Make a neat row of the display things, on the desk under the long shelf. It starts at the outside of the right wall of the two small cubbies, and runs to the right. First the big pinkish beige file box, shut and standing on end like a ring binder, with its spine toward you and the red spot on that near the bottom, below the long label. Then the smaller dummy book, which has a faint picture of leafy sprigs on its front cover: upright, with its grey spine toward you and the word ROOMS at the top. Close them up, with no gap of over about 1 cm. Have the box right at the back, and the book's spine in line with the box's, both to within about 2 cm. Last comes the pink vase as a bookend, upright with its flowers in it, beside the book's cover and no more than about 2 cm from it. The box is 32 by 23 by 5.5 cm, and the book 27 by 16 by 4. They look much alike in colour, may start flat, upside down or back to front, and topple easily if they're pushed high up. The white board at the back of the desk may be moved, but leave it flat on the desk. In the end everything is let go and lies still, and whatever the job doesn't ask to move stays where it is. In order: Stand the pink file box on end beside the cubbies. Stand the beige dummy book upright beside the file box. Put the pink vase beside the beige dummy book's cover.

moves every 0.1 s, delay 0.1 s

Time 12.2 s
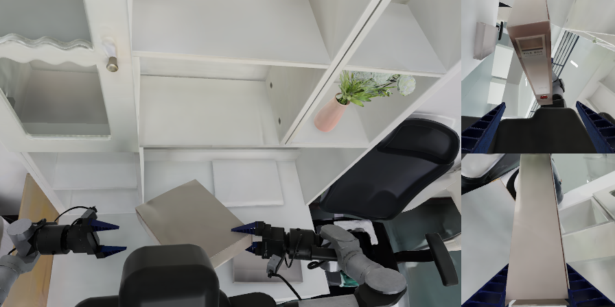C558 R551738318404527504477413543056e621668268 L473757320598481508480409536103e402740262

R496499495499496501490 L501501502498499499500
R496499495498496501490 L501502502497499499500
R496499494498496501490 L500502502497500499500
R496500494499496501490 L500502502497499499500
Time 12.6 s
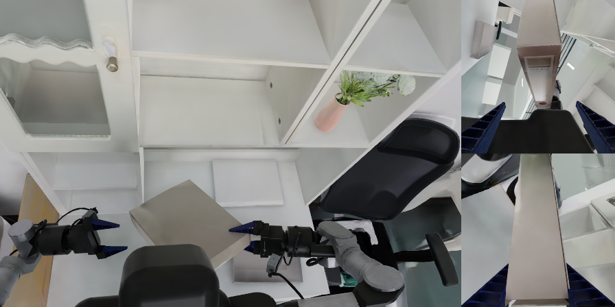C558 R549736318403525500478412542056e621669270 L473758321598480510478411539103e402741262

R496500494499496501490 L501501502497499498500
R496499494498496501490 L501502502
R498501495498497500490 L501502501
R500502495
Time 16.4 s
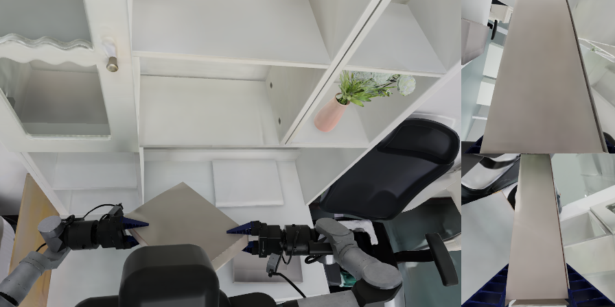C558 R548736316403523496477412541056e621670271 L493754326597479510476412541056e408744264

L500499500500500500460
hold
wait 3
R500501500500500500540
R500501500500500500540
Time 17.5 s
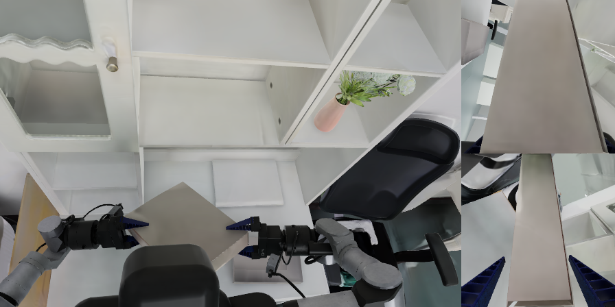C558 R548736316403523496477412542095e621670271 L493753326597479510476412541056e408744264

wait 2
R506501505
R512501510
R521503518
R528504524
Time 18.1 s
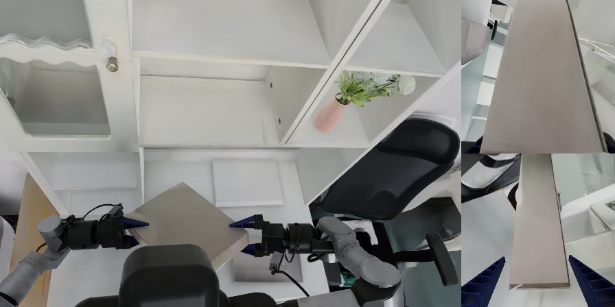C558 R552736319403523496478412542095e621672273 L493753326597479510476412541056e407744264

R527514525502500493500 L502500500501500502490
R523522523503500488500 L504501499502500505490
R521530518504498483500 L508500497504500511490
R522537513505497479500 L511500495505500515490
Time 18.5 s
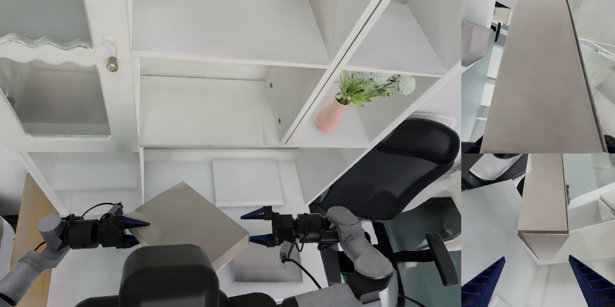C558 R563746328408539496463416539095e621675278 L494754326599487510484409538056e404741264

R526538513505496478500 L513498492507500518490
R530538512504494478500 L514497490508500520490
R533537514504493479495 L513493493510500520490
R535536514503492479495 L512493495511501520490
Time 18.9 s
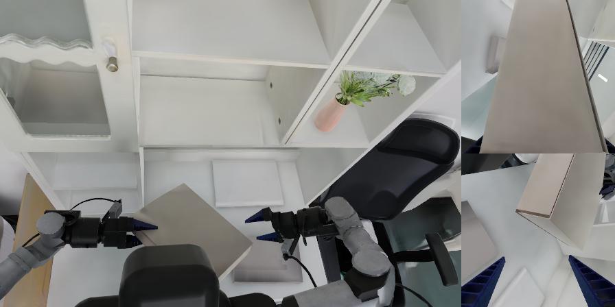C558 R576763332426567492434431530094e620677281 L499754324598515512511405529056e395730265

R537536514502492478495 L511492499511501521490
R538536515503492479500 L510491501512500520490
R539535515502491479500 L508491504512500519490
R539535514501491479500 L507492505511500518490
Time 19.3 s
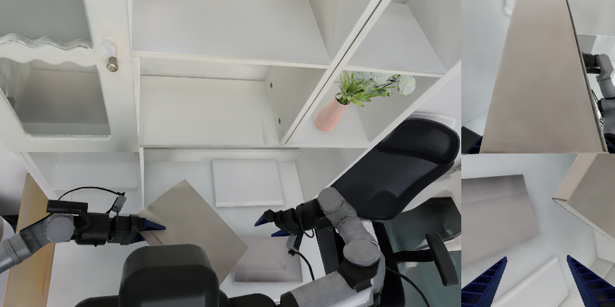C558 R593779337453587485412456519089e617681288 L502752325589542517539409516056e389713273

R539534515502491479500e493517516 L506492507512500517490
R540534514501491479500e492518515 L506492507511500515490e506472520
R536531514501492481495 L505492509512499516490e509481519
R534529513501492481495 L504491511513498517490
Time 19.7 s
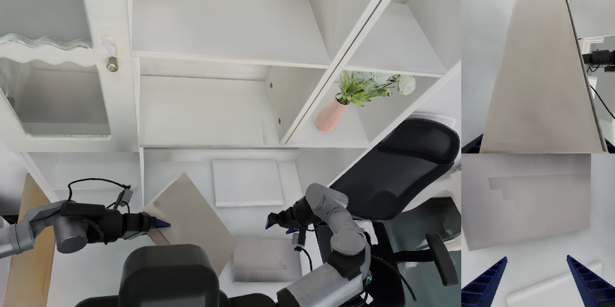C558 R610793342484597482401485506087e614687295 L503750329575560527561421505056e391700283

R526521510501494486500 L504490513514498517490
R517514508501496491500 L504491516514497517490
R510506505501498495500 L502492519514496517490
R501501503 L500492521514495518490
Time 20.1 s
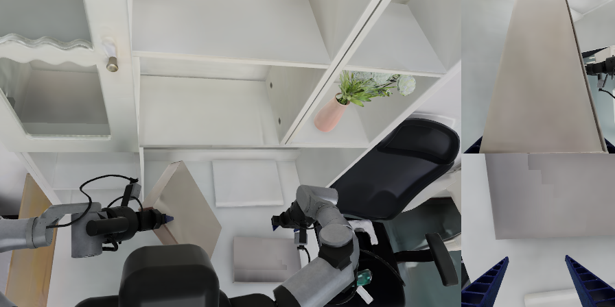C558 R619800344500598483400500499085e611691299 L503747336556571544580440496056e399695294

R499499502 L498493523514494518490
L497493525514494517490
L493497526513493518490e536499523
L491500526513492518490e537502520
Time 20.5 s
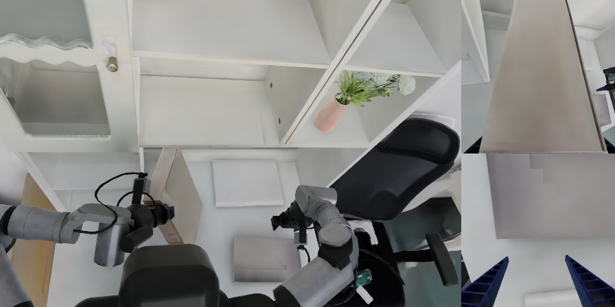C558 R619800345500599483400500499085e611691299 L500746345530572562593465495056e413693304

L489505524512491517490
L486508523511491518490
L486512519509492517490
L487513516508492514490
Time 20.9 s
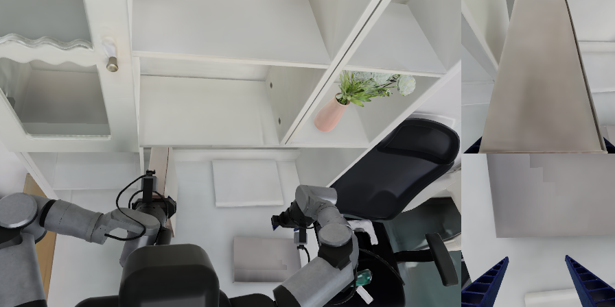C558 R619800345500599483400500499085e611691300 L495749354504567574599489504056e427693310

L489510511506494510490
L493507508504496507490e517487504
L497502505503498504490e510485502
L500497504
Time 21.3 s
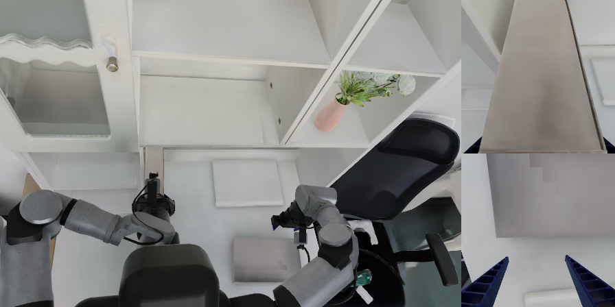C558 R619800345500599483400500499085e611691300 L492753356492563578599500511056e435692312

L500498503
L500498503
L500498503
L500498503
L500498502
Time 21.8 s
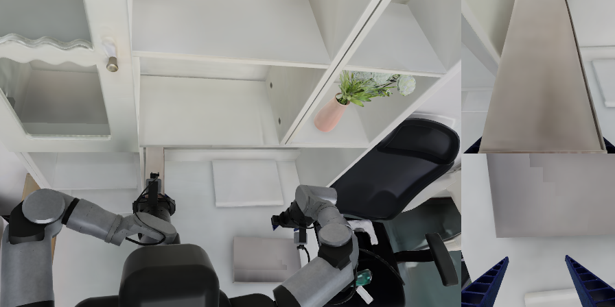C558 R619800345500599483400500499085e611691300 L492753357492562578599500511056e436691312

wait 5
L500502500
L500504500
L500505499
L500506499e503488500
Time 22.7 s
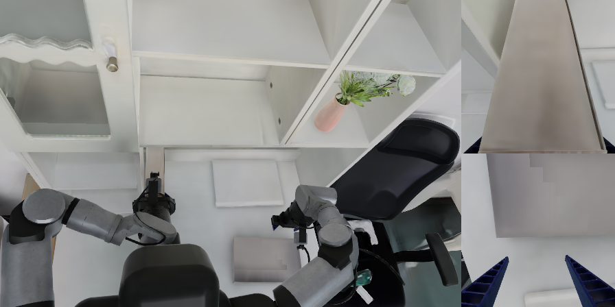C558 R619800345500599483400500499085e611691300 L492753357492561579599500510056e436690313

L500507499e504486500
L499502501
L499504499
L500505499
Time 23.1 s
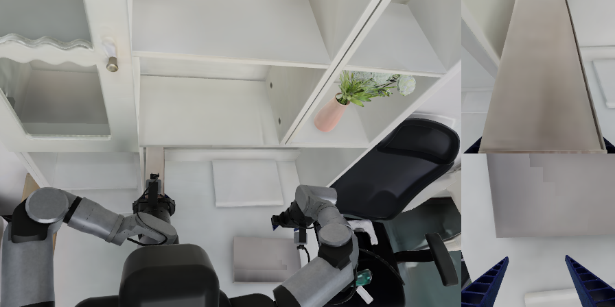C558 R619800345500599483400500499085e611691300 L491755357492561579599500510056e437687313

L501504499e503491500
L500505499e504489500
L500506498
L500506498
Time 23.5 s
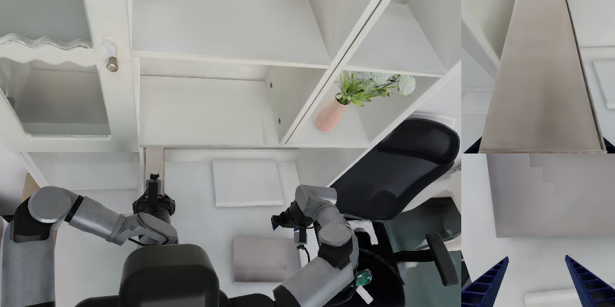C558 R619800345500599483400500499085e611691300 L492756358492561579599500511056e438686313

L500500500500500500490
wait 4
L498501499
L496501499
L497501499
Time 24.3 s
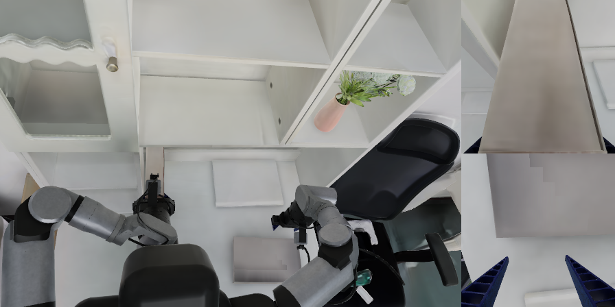C558 R619800345500599483400500499085e611691300 L491756358492561579599500511056e438685313

L497501499
L496501499e500490499
L496501500e501488499
L496501499
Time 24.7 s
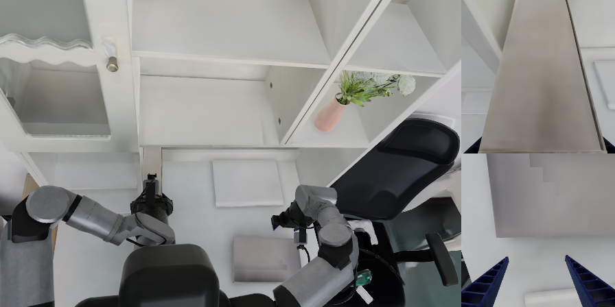C558 R619800345500599483400500499085e611691300 L490756358492561579599500511056e437683312

L495501499
L497501499
L497501499
L496501499
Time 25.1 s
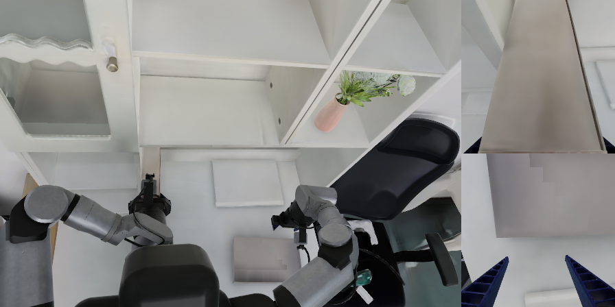C558 R619800345500599483400500499085e611691300 L488756358492561579599500510056e437681312

L496501499e500492499
L495501499e501492499
L493501499
L493501499
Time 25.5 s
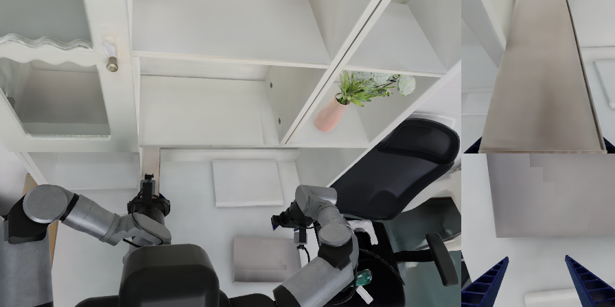C558 R619800345500599483400500499085e611691300 L488756357493561579600499509056e437680312

L500500500500500500490
hold
hold
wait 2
L499500500500500500534
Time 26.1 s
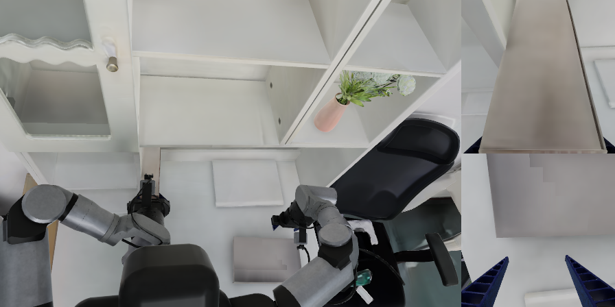C558 R619800345500599483400500499085e611691300 L488755357493561579600499509056e436679312

L499500500500500500534
L499500499500500500528
L500501499500500500509
hold
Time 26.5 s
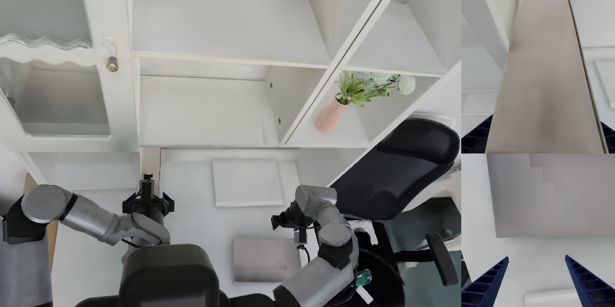C558 R619800345500599483400500499085e611691300 L488755357493560579600499509088e436679312

hold
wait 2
L501501494497500500500
L501501488494500500500
L504499478490501498500
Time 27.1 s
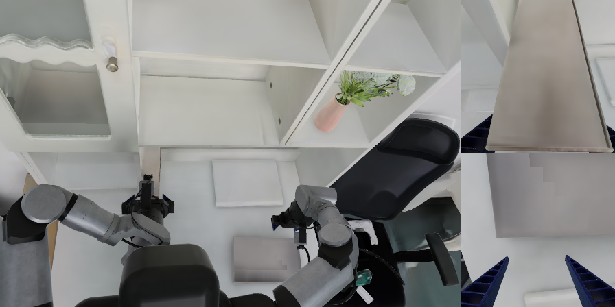C558 R619800345500599483400500499085e611691300 L487756355492564577600500510089e436679311

L505498471486501498500
L509503471486503500500
L511508473488505502500
L514520482492510506500
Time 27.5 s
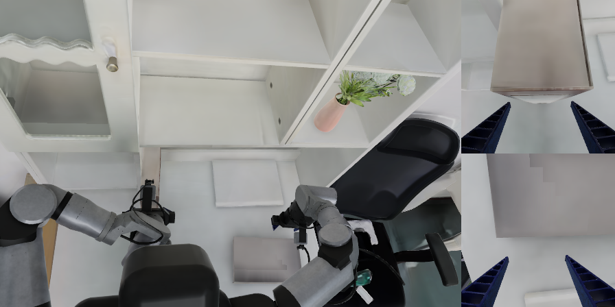C558 R619800345500599483400500499085e611691300 L490759342494578562600503506089e436678311

L517527492497514509500
L515533494498514511500e523525506
L515534495498514511500e523527505
L514534495498513511500
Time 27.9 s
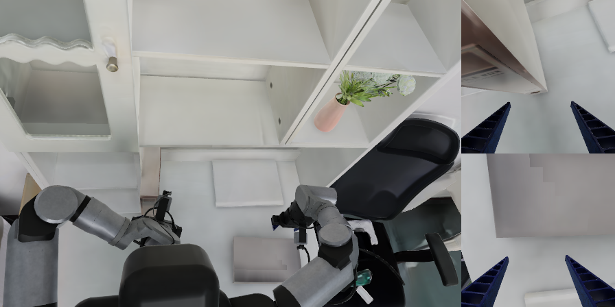C558 R619800345500599483400500499085e611691300 L497771339496579561597518483089e444684313

L514533496498513511500
L511525498499510508500
L506517500499506505500
L502508507499503502500e499512500
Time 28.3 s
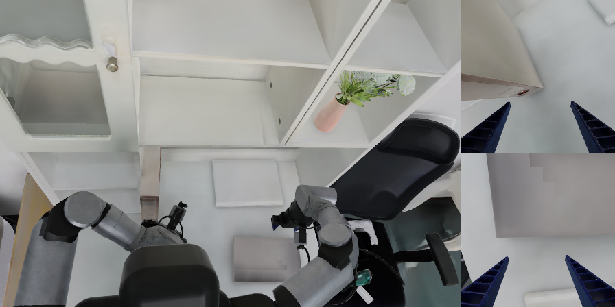C558 R619800345500599483400500499085e611691300 L502781338495580560590529468089e452690313

L500503512e492510500
L497500517
L498500520
L498499521
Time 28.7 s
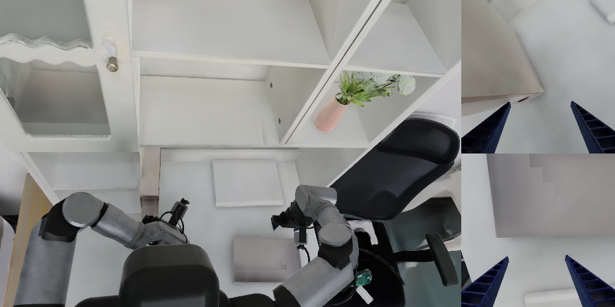C558 R619800345500599483400500499085e611691300 L501782344496580560590529467089e450692313

L497500520
L497500518e494506500
L497500517e494507500
L499500512
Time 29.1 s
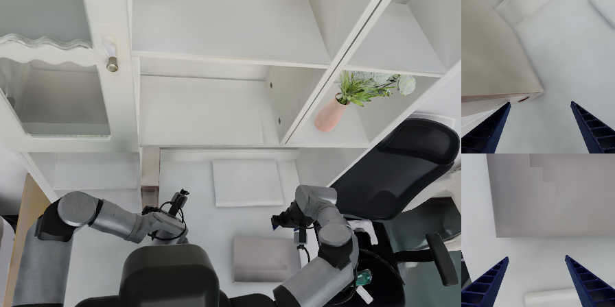C558 R619800345500599483400500499085e611691300 L500782351496580559590529467089e448693313

L499499508
L499500504
L499500502
hold
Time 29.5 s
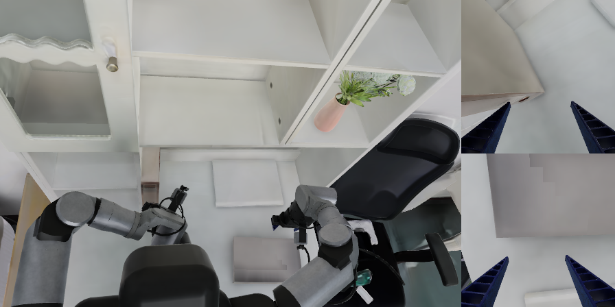C558 R619800345500599483400500499085e611691300 L500782353496580560590529467089e447693313

hold
L500500503
L500500505
L499500504
L499500503
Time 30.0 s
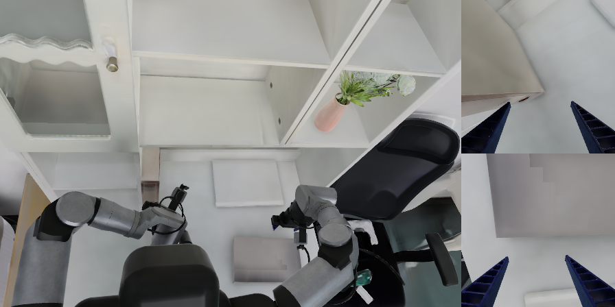C558 R619800345500599483400500499085e611691300 L500782354496580560590529468089e447693313

L499500504
L500500504
L500500504
L500499505
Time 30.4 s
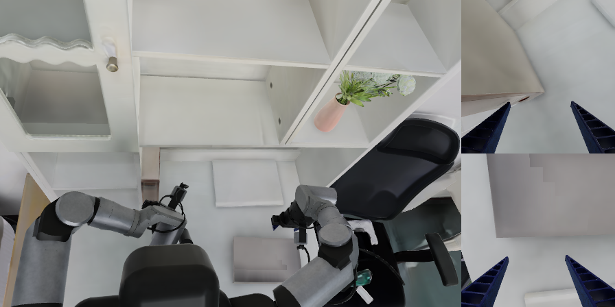C558 R619800345500599483400500499085e611691300 L500782355496581559590529467089e447693313

L499499505
L500500500
hold
hold
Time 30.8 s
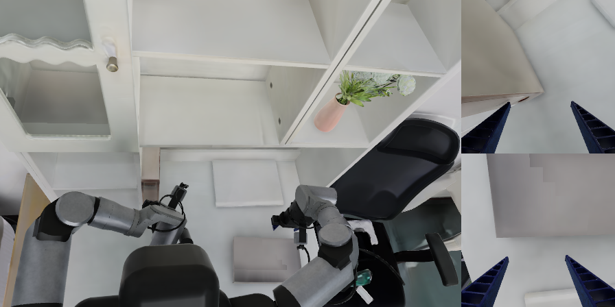C558 R619800345500599483400500499085e611691300 L500782355496580559590528468089e447693313

hold
hold
R500505500 L500500499
R501509499 L500500497
R501518497 L500500492499501500500
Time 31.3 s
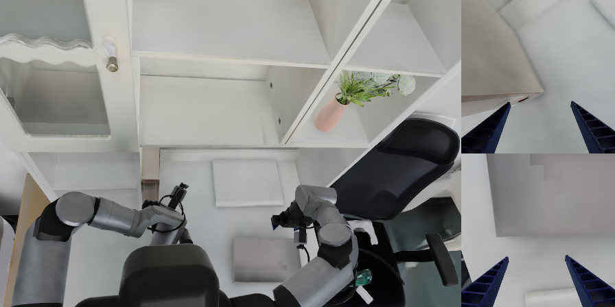C558 R619801345500599484400500499085e610692300 L500782355496580560590529468089e447693313

R502523497 L500501487
R502523493499501500500 L493502486499501498500
R502519491 L488504486500502496500
R502511486499502500500 L479507487500504494500
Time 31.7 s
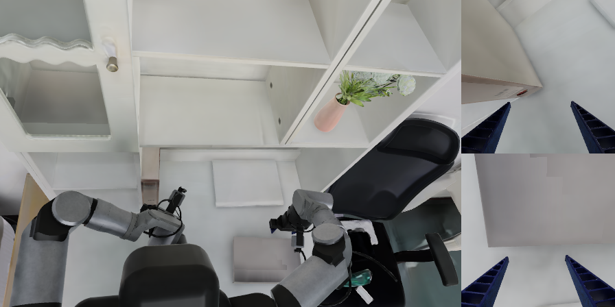C558 R619809344500599483400500499085e610696300 L498782351499580560590526466089e441693313

R503505481499504500500 L476508487500505493500
R506502476499507500500 L471507488500505493500e448511488
R506502473499509500500 L473506488500505492500e446513483
R506502471499510500500 L473506488500504492500
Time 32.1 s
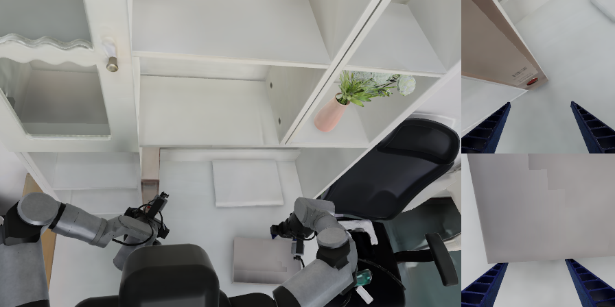C558 R621810336499599483400500509085e613694296 L487784347512578561590517460089e423695308

R505501471499510500500 L474505488501505493500
R504501471499511500500 L473505488501504493500
R503501471499511501500 L473504487501503493500e454509466
R501502470499510501500 L473503487501503494500e457510463
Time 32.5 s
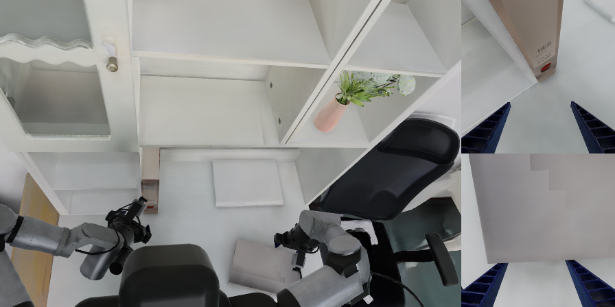C558 R623810325495599484403500525085e617689290 L476785344524574563588510454089e405696298

R501502470499511500500 L474502487501503494500
R499501470499510500500 L475499488501503494500
R498501470499510500500 L474500487501503495500
R497501470499510500500 L474499486502503495500e474496460
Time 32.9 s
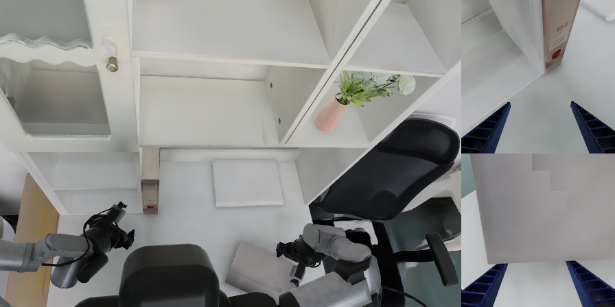C558 R623810314493599485409500541085e620685284 L465785340533569564586504450089e390696283

R496501470499510500500e506493483 L474499484501503495500e476495459
R495501471499511500500e506493483 L475496484501502496500
R493501472499511501500 L475494484501502497500
R493501474500510501500 L479493484501502498500
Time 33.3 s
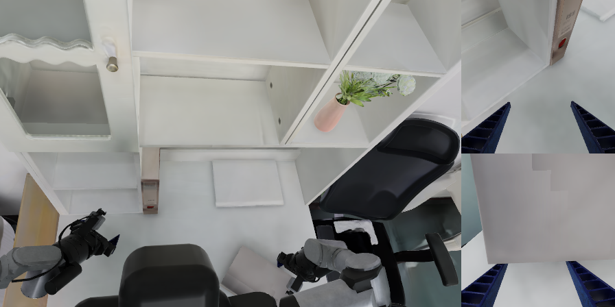C558 R621811304491599486416500555085e622681278 L454783334540566564584501446089e382692268

R494501474500509500500 L482493486501501499500
R494500479499506500500 L490494489
R495500485499505501500 L493496492500501499500
R498501492 L498497496
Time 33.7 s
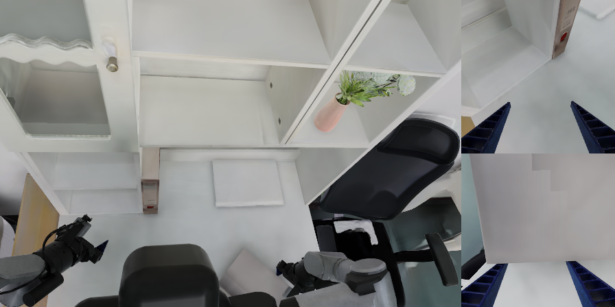C558 R619811296489599488423499563085e622679275 L449781329542564564583501445089e380688260

R500501495
R499500498
R499500498
R500500498
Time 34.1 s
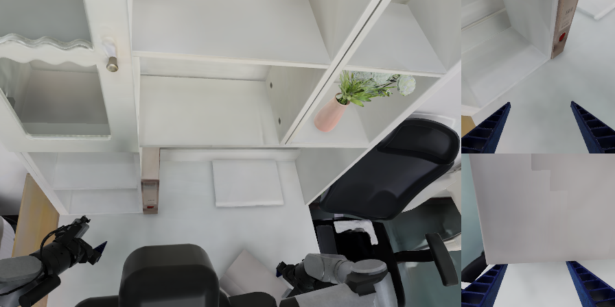C558 R619811296488599487423499564085e622678275 L449780329542564564583501444089e379687259

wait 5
R502498501
R503496503
R505488506
R505480509
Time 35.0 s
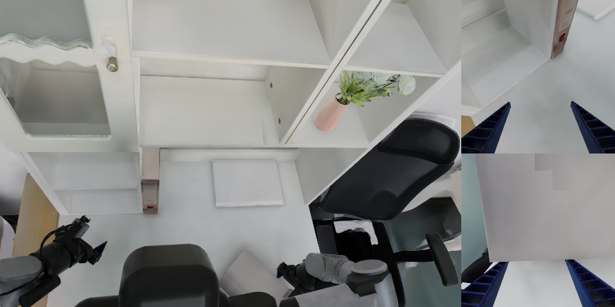C558 R620808295488598486423500564085e622676273 L449780329542564564583500444089e379687259

R506474502505502498500
R506472493509504497500
R503482478512508498505
R500493471514510498505
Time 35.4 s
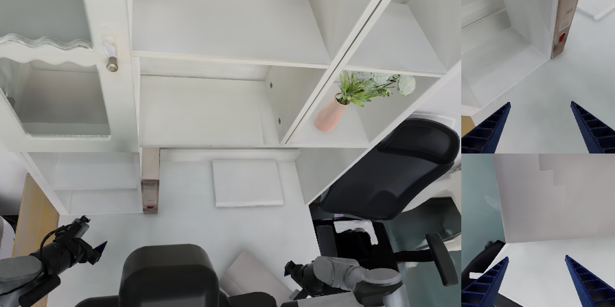C558 R624799294492600500428494569086e621667266 L448780329542564564583500444089e379687259

R496501467512509500506
R492505470511508502500
R492507471512509504505
R490509470512510505500
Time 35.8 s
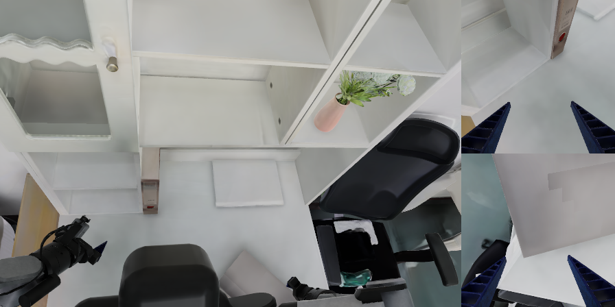C558 R622800282491597521438478575093e621666263 L449780329542564564583500444089e379687259

R487509468512509507505e509529508
R488508469513509507500
R487508467514509508506
R485508466515509509500
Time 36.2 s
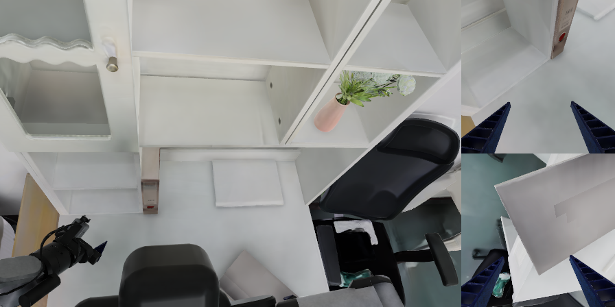C558 R616803271485589543452456576099e624680262 L449780329542564564583500444089e379687259

R483508464516510509500
R481507465516511510500e497556455
R479507468517511510500e490550445
R482505473519512507500
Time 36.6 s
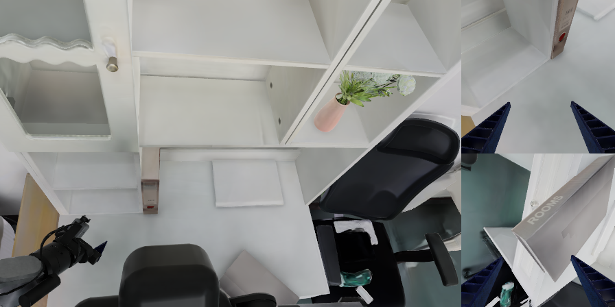C558 R608806258482573566472432568101e622704250 L449780329542564564583500444089e379687259

R478506483519511507500
R477507490518510507500
R479508499517509506500e467533459
R480510504515509505500e466528464
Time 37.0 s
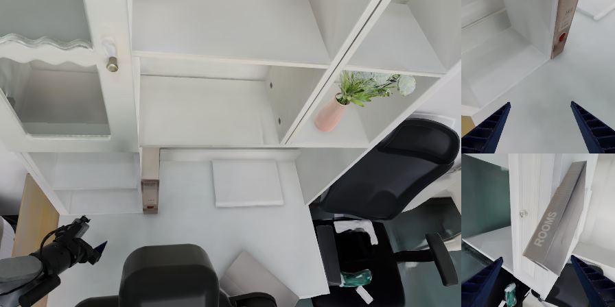C558 R598808253486551585490414550101e612722232 L449780329542564564583500444089e379687259

R489508505511507503500
R491506506508504502500
R497502504504502500500
R498500502
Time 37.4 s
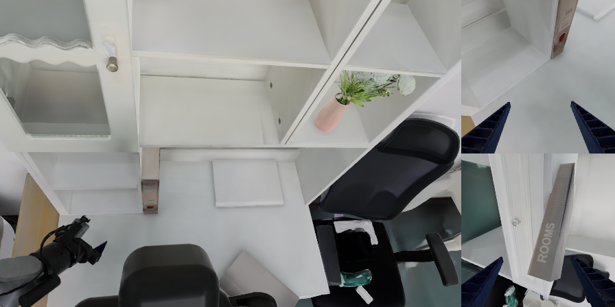C558 R594811254492541591496409541101e603729225 L449780329542564564583500444089e379687259

R501499502
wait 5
R499500507
R498501514
R497501521
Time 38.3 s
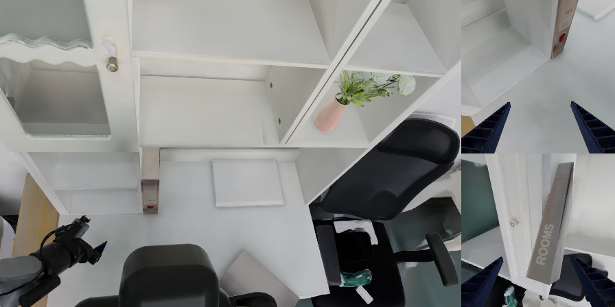C558 R594811257492541591496409541101e604729226 L449780329542564564583500444089e379687259

R496501524
R496501525e509492505
R496501525e508492504
R499500524
